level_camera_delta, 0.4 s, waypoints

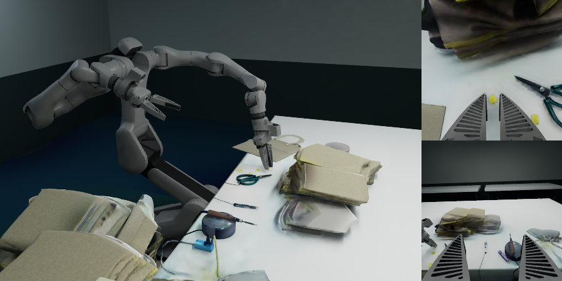R -152 423 1473, 87 38 -31, -35 3 -94, 119. L 281 784 1792, 20 97 -15, -61 1 -79, 27. Camera 808, 0 34 94, 100 0 0

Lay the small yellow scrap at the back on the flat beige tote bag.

L500505499500500500502
